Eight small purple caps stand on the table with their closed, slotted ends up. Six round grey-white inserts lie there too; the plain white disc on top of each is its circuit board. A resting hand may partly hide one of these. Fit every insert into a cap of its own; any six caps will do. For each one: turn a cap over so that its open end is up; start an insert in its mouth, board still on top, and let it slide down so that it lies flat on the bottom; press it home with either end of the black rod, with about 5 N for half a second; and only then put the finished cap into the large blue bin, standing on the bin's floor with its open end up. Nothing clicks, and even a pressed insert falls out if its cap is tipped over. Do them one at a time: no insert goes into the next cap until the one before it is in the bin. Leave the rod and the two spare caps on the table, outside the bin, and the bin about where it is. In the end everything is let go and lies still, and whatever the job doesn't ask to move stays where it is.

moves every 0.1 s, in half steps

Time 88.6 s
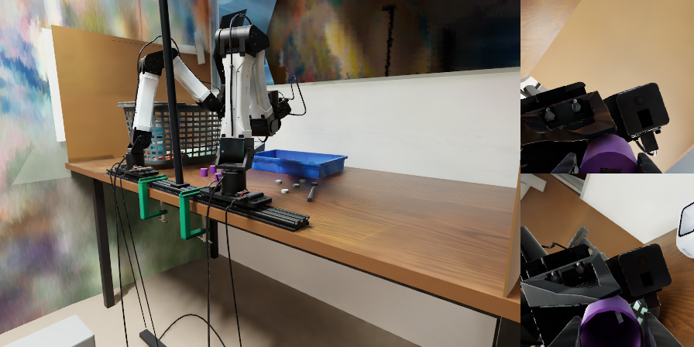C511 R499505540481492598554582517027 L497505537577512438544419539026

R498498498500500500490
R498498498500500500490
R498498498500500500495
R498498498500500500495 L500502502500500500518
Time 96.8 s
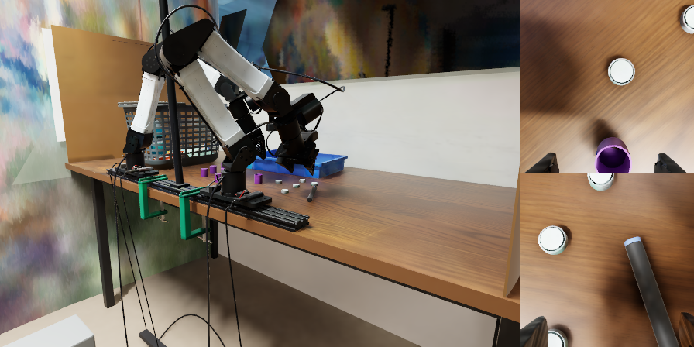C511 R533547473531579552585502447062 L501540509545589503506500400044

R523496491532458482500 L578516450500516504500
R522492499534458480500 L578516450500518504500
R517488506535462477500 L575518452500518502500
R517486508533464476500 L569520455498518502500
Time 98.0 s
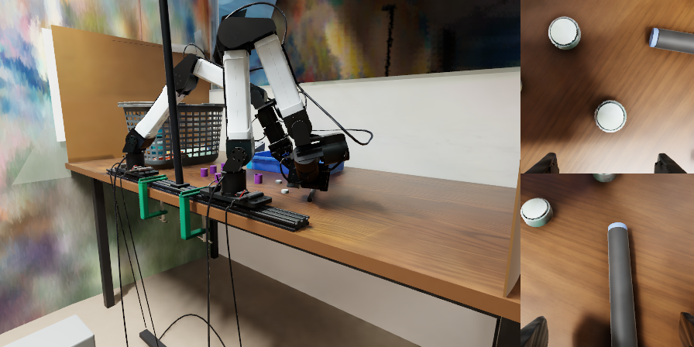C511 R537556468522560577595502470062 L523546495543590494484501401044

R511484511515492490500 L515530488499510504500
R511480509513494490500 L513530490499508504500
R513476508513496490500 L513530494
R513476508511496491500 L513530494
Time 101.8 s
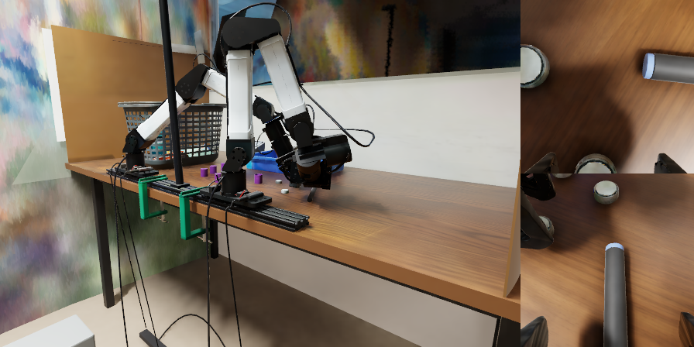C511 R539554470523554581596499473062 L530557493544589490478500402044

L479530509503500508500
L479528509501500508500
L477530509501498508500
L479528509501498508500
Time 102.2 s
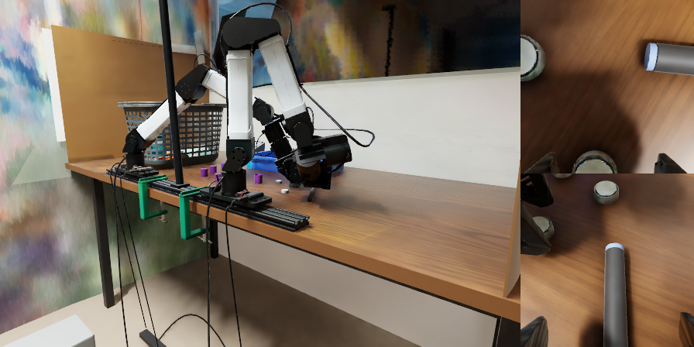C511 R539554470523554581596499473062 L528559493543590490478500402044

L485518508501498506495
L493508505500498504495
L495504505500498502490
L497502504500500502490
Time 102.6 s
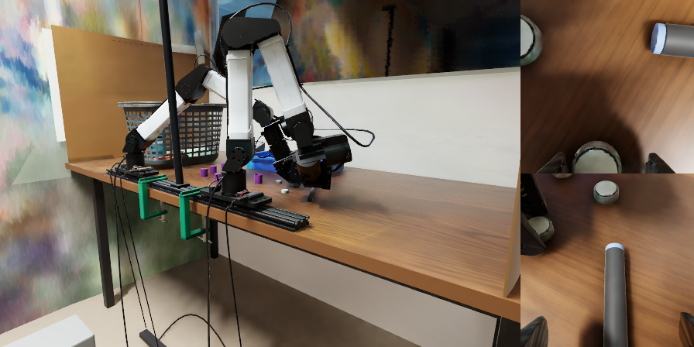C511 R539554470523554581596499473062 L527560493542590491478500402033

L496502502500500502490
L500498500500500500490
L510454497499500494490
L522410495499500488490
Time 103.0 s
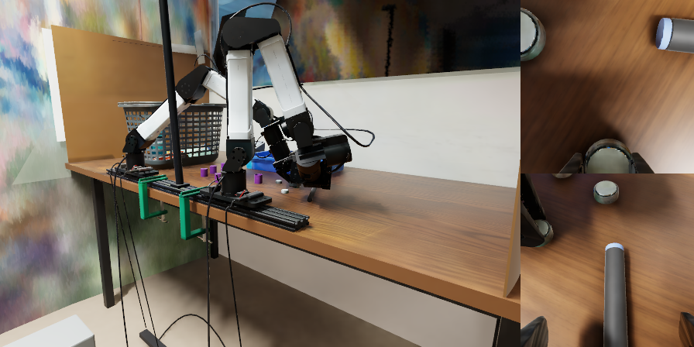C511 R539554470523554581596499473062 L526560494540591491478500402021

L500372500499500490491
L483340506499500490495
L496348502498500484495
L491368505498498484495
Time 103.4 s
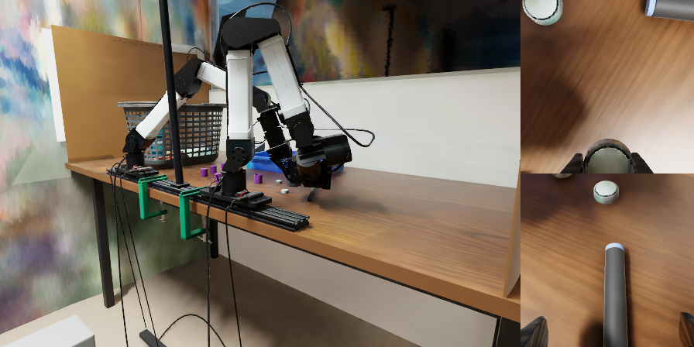C511 R539554470523554581596499473062 L521549495535593492479500402020

L465406512499498494505
L440430520500498504500
L428444523503498510500
L426452521503498510500
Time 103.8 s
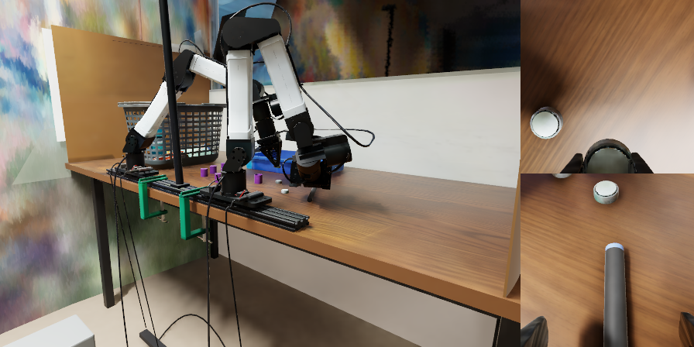C511 R539554470523554581596499473062 L510544498527596494480499402020

L453456514
L451462514500498504500
L442466519503498508500
L454466516
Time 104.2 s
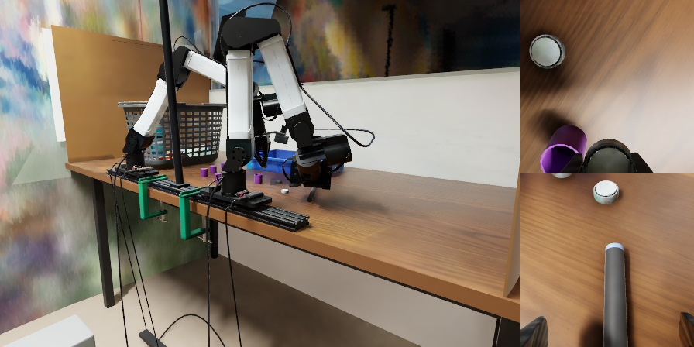C511 R539554470523554581596499473062 L499545501518598496480499402020

L461466513500498502500
L459470513502498502500
L469470510
L483466506502498498500
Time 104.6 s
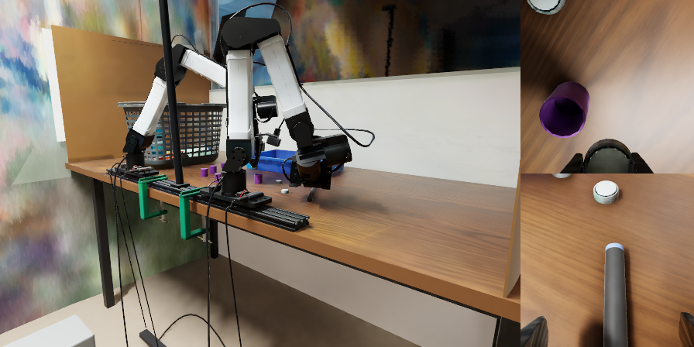C511 R539554470523554581596499473062 L493546503512599497481499402020

L491464505
L499474510500496496500
L506482513499496494500
L508490517501494496500
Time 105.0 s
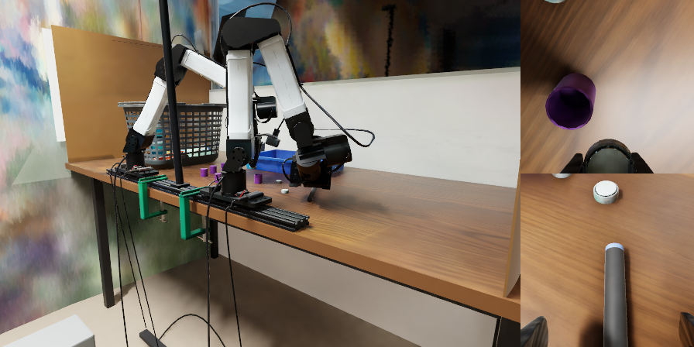C511 R539554470523554581596499473062 L492546504510599497482499402020

L507492511
L507498507
L509504507
L509508511500496498500
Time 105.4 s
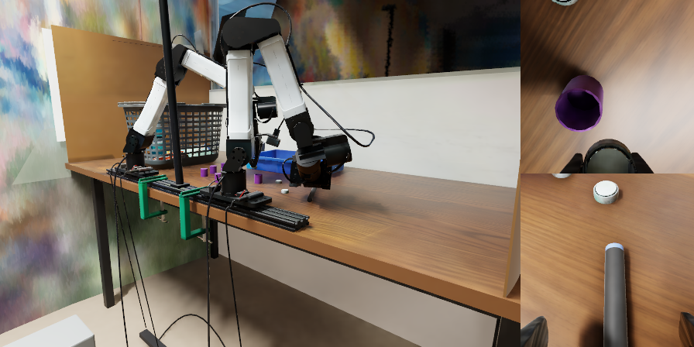C511 R539554470523554581596499473062 L492546505511599497483499401020

L507514511
L507518511502496502500
L505514505
L504508503
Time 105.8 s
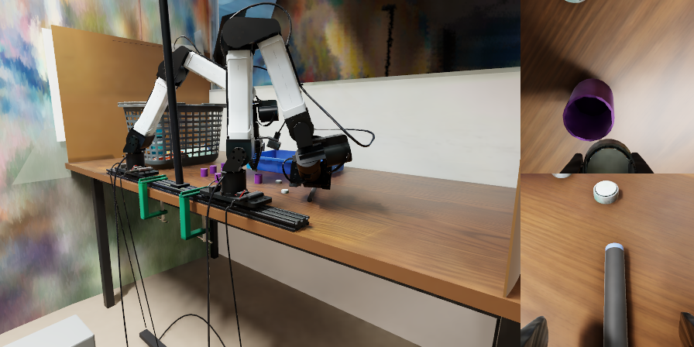C511 R539554470523554581596499473062 L492548507509600498485499401020

L506500501
L506496501
L506496501
L506496501
L506496501
L506496501
L506496501
L506496501
L506498499
L506498499
L504498501
L504498500
L504498500
L504498500
L504498500
L504496500
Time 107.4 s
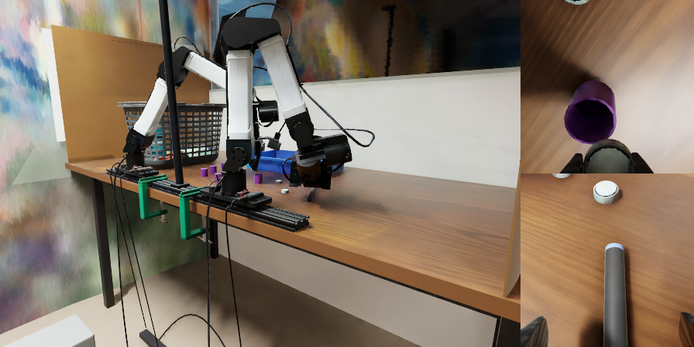C511 R539554470523554581596499473062 L493549507510600498485499401020

L504496500
hold
hold
hold
R502510500500502502500 L503506506
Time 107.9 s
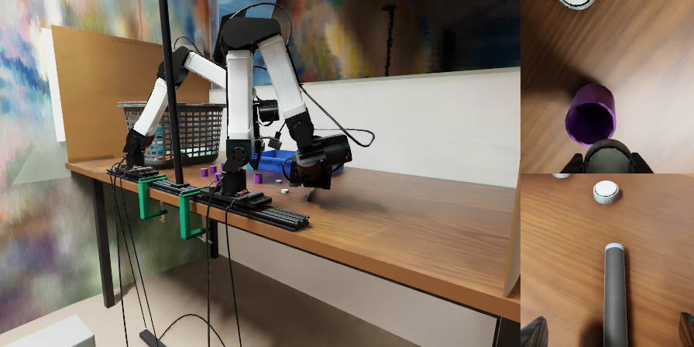C511 R539554470523554581596499473062 L493548507510599498485499401020

R502520500 L505510509500498500500
R498526500499502508500 L506514515
R492526501500502512500 L506514515500496500500
R492522501500502512500 L505514511
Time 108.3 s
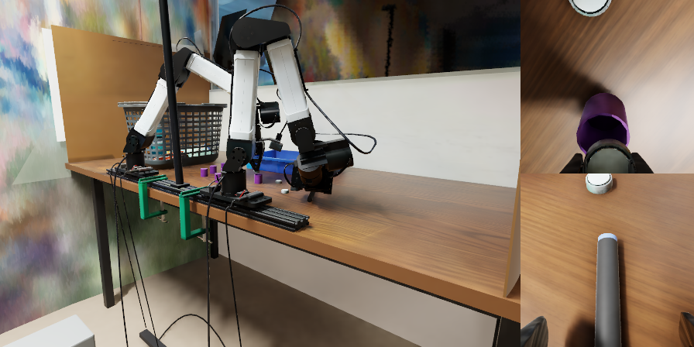C511 R540557470523554581596502472062 L494550508511599498487499401020

R494520501499502510500 L505514505
R496518500501502508500 L500512502
R498518500501500506500 L500508502
R498512500 L500504502
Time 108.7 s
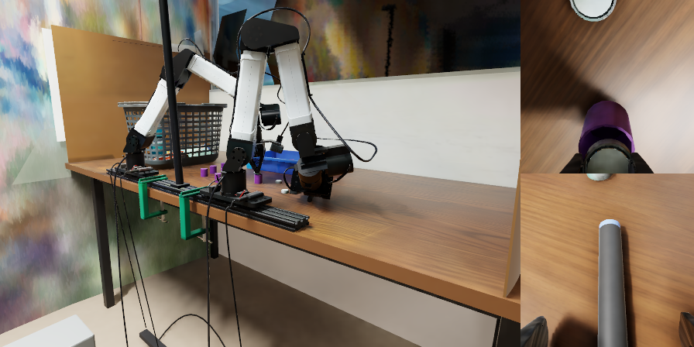C511 R539560470521555581596506471062 L495552509511599498487499401020

R500506500 L498504502
R498506500 L500504502
R498508498 L500504502
R498508498 L502506502
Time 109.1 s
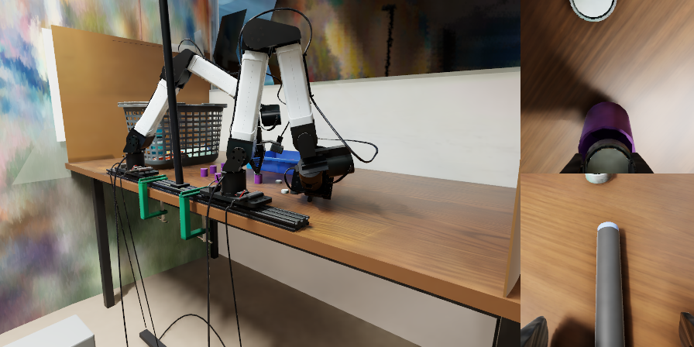C511 R540560470521554582596506471062 L495552509511599498487499401020

R496508499 L504506501
R496508499496500502495 L504506501
R496508499496500502495 L506504501500500496500
R496508499496500502490 L506506499
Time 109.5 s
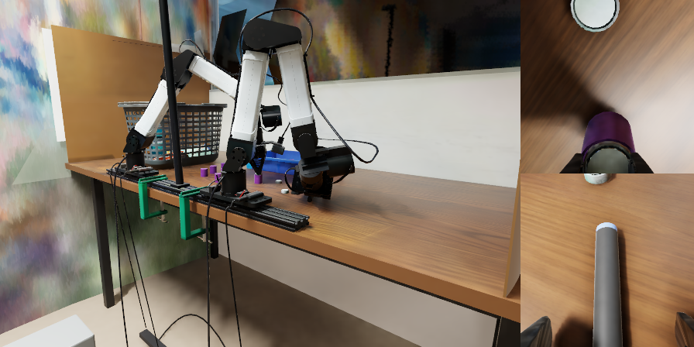C511 R540560470521554582596505471058 L496553509512599498488499401020

R496508499496500502490 L500508500
R494508499496500502490 L494510501
R494506499498500502490 L492510501
R494506499498500502490 L492508501
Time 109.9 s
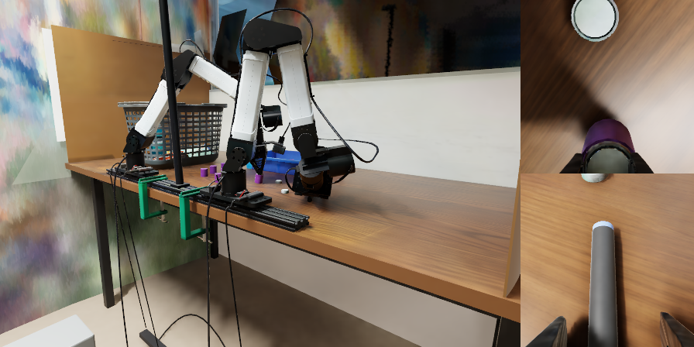C511 R540560470522554581596504471041 L497553509513599498488500401020

R494506501498500502490 L492508501
R494504501499500504490 L492508501
R492504501499500504490 L492508501
R492504501500500504490 L492506501
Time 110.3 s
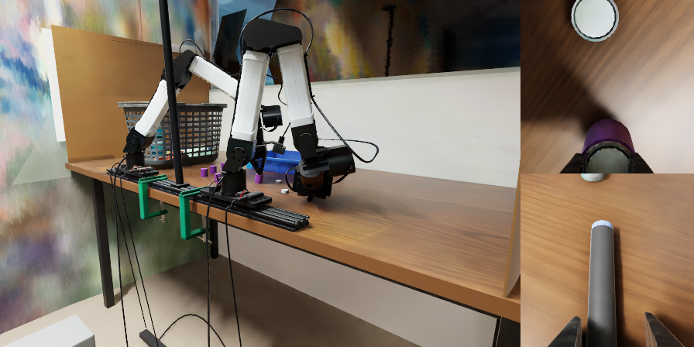C511 R540560470522554581596504471026 L497553509513599498488500401020

R494502501500500504490 L492506501
R494502501500500502490 L492506501
R494502501500500502490 L492506501
R496502500500500502492 L492506501
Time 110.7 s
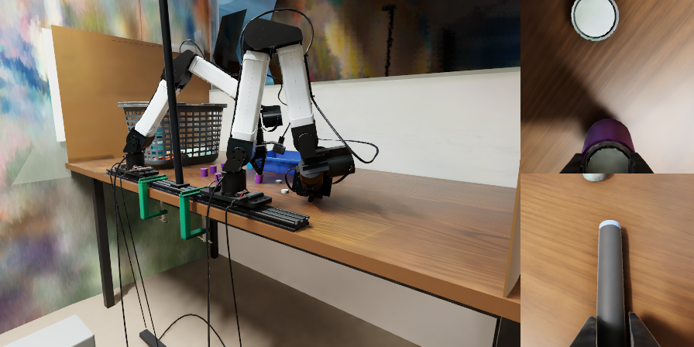C511 R540560470521554581596505472014 L497553509513599498488500401020

R496502500500500502493 L492506501
R496502500500500502495 L494506501
R496502500500500502495 L494506501
R496502500500500502505 L494506501
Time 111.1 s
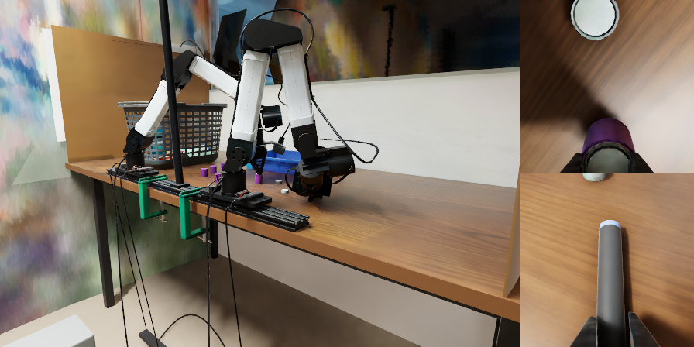C511 R540560470521554581596505472014 L497553509513599498488499401020

R496502500 L494506501
L494506501
L494504501
L494504501
L494504501
L494504501
L494504501
R506476499500500496490 L494504501500500504520
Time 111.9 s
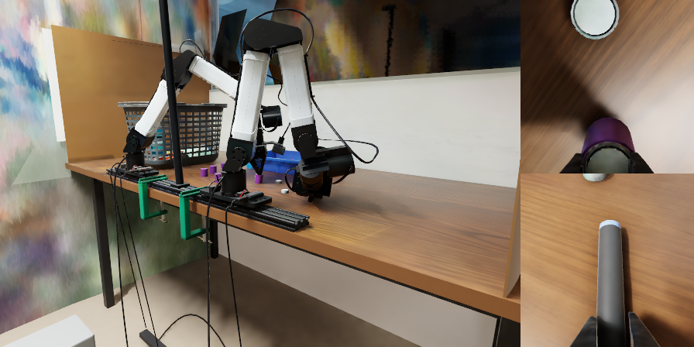C511 R540560470521554581596505472014 L497553509513599498488499401020

R516450498499500490490 L494504501500500502520
R522428497493506493490 L496502500500500502512
R534412500493512493490
R539410505496516499490 L512464499499500494500
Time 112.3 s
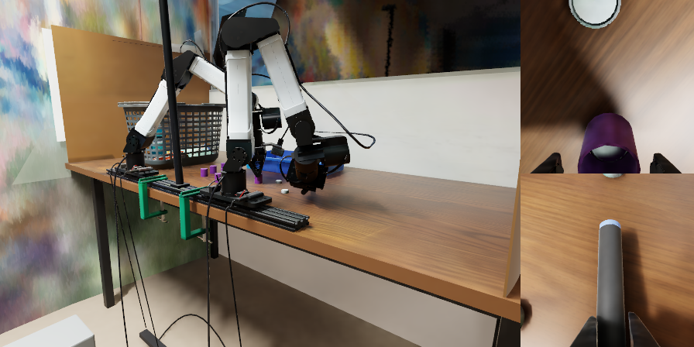C511 R535555469518562576594513468014 L496554509511599498488499401040

R539414509496520502490 L520436498499500490500
R537424509497520504490 L530418496498500484500
R530422514497524508490 L525398503497500478500
R525420521496528513490 L501384512498498480500
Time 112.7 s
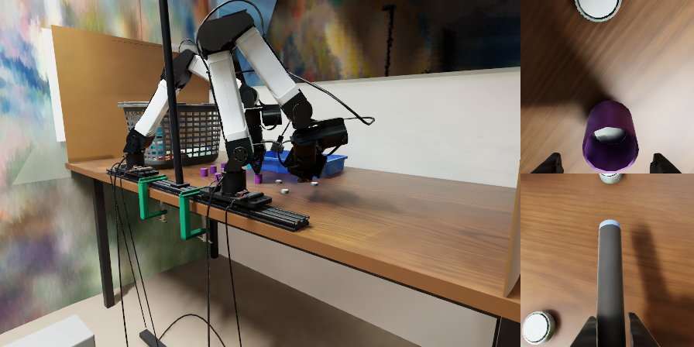C511 R534551469516569571589521459014 L495551509510600498488499401040

R529426519499524504490 L500394512498498480500
R525428523499526508490 L484410518497498478500
R514428529496530515490 L459434523498498484500
R507422537494532519490 L436452532498496486500
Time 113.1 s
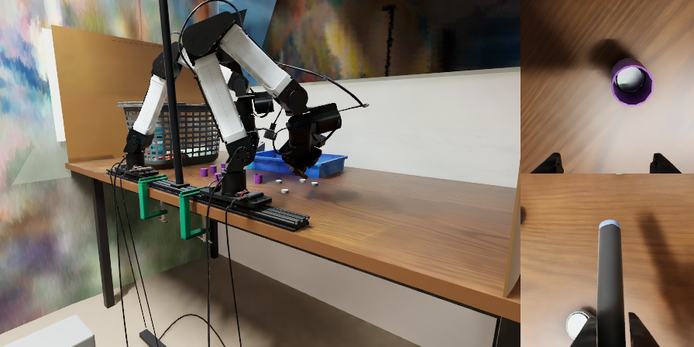C511 R529546472511578561578531446014 L489542514513599498491500400040

R507422541494536519490 L434454534500494484500
R520434532501530508490 L458458521500498484500
R516438534501532510490 L458464521500496484506
R505436540500534514490 L451472526500494482507
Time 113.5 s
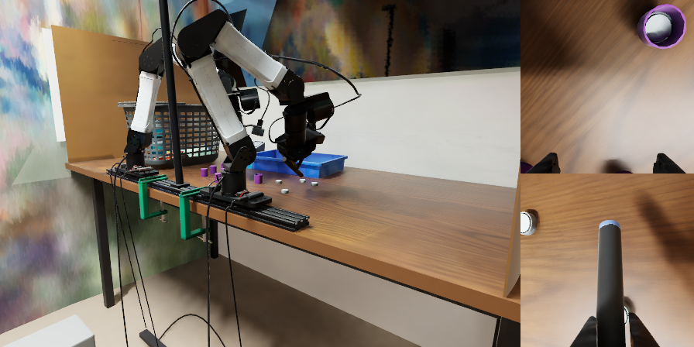C511 R525544475506586551565536433014 L479540519517599499495500400045

R511436539503526508490 L456474522500496486500
R511434543503530508490 L459472523500494484500
R504438548502532514490 L453476526502494482500
R508442545505526507490 L459478523502496486500
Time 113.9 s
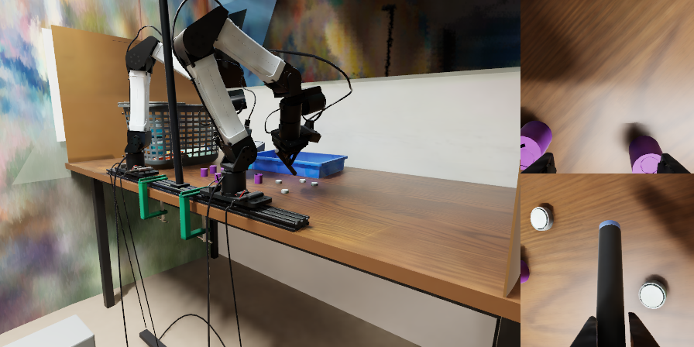C511 R520541478501590544554537424013 L470541523520598500499500400046

R506444548505530511490 L461476523502494482506
R495446553502532518490 L457482526501492480506
R488444562501536524490 L449482529501490480500
R486444566499538524490 L459478525503490477500
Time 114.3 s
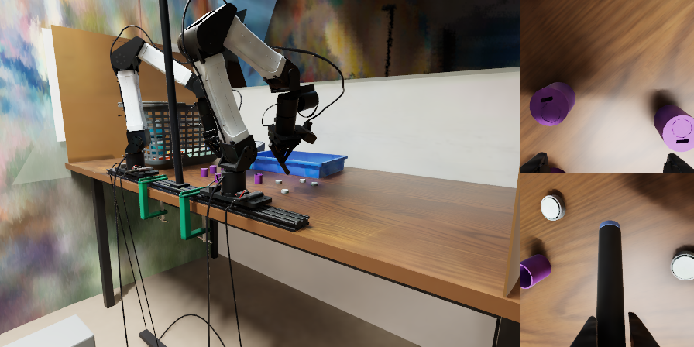C511 R514539482492593535536535413013 L460541528527596502506500400052

R486446566499542526490 L472476518503490477500
R482446569501542526490 L476478515503490477500
R480448569501542528490 L482480514503488479500
R479448571501542528490 L484480514501488480500
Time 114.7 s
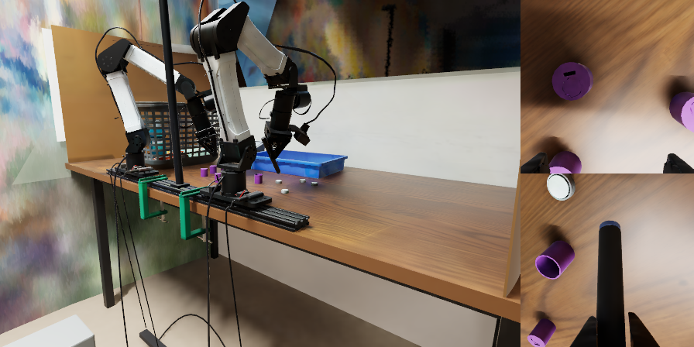C511 R508538488482595526514528405013 L455540530534594505511501401052

R475448574502542530490 L488480514502488482500
R471448576504540532490 L491480511502488482500
R466448579504540534490 L493480509502490482500
R464448579506540535490 L493482509502490484500
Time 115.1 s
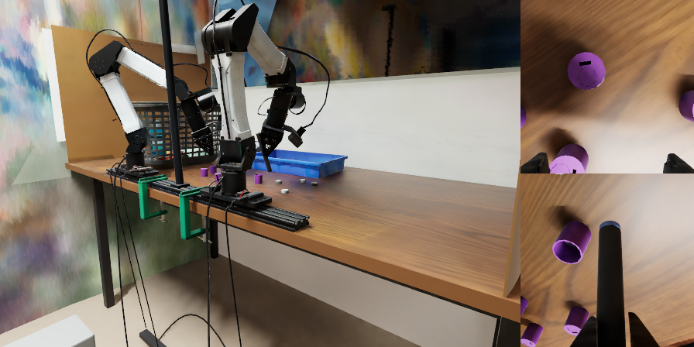C511 R502536494471594519492518402013 L452540532539592507516500401052

R476450565511530527490 L497482506500492488500
R478454563511528525490 L497482506501494490500
R476458564511526525490 L497484508501496490500
R474460564513522525490 L497484506501496490500
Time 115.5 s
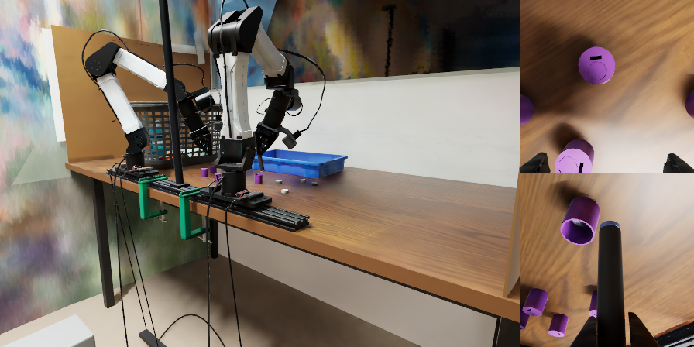C511 R497536498463591518476509403013 L451540533541591508519500402052

R483464555513522525490 L500484504501498490500
R490468550513522523490 L504484500501500490500
R498470549516516516490 L504484500501500492500
R502472548518510512490 L506482499501500492500
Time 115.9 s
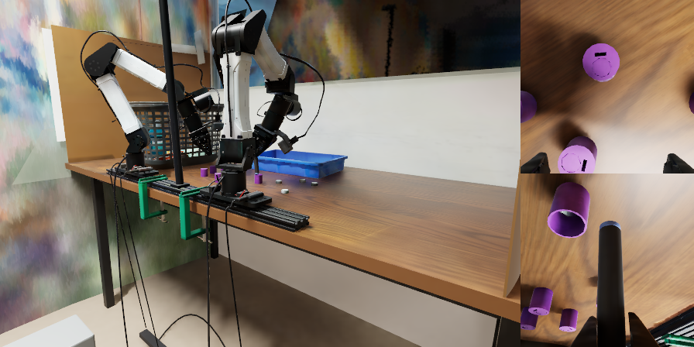C511 R494537499456588517467501406013 L450540533541591508520500402052

R506474548519506508490 L506482499501500492500
R508476547519504506490 L506486499501500492500
R510474547521502503490 L504490500
R510470547523502503490 L502496498
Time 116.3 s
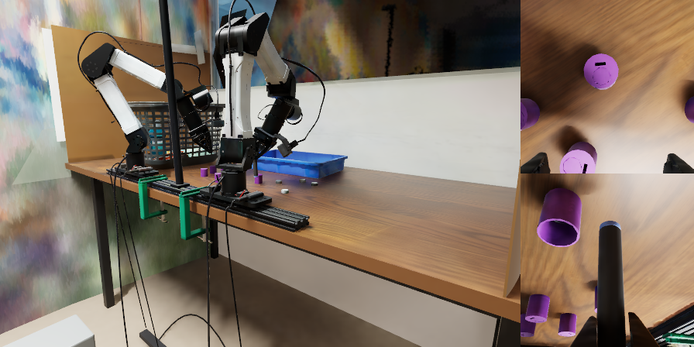C511 R494540499454588514466497406013 L451538533544589509520500402052

R510464547524502501490
R510462547526502501490
R510462547526502501490
R510462545524502501490
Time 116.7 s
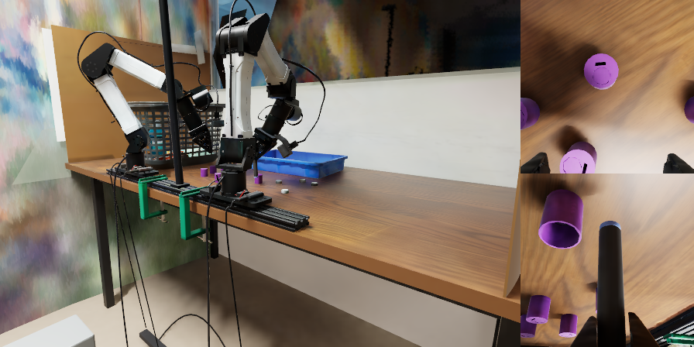C511 R494540500454587515466498406013 L451538533544589509520500402052

R510460545524502501490
R506466535520502501490
R503476522514500502490
R501484512508500501490
